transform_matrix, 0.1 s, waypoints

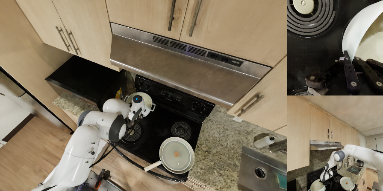R 695 68 129, 16 2 -99, 80 58 14, 6. Camera 189 -227 1279, 50 27 -82, 47 -88 0
matrix: -0.576 0.801 0.163 0.695 0.813 0.581 0.021 0.068 -0.078 0.145 -0.986 0.129; gripper: 0.006

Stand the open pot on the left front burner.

matrix: -0.587 0.794 0.161 0.693 0.806 0.591 0.024 0.069 -0.076 0.144 -0.987 0.124; gripper: 0.000
